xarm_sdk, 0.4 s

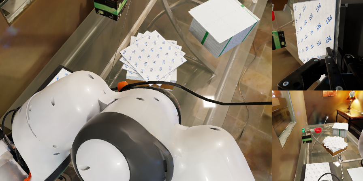R 428 440 35, 73 -43 -53, -45 28 -85, 14. Camera 151 201 801, 45 -6 -89, -3 -100 6
arm.set_servo_cartesian([427.5, 439.7, 34.6, -121.9, 0.3, -120.9])
arm.set_gripper_position(128)

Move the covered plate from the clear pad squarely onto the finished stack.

arm.set_servo_cartesian([428.5, 438.6, 59.7, -114.9, 0.1, -121.2])
arm.set_gripper_position(0)
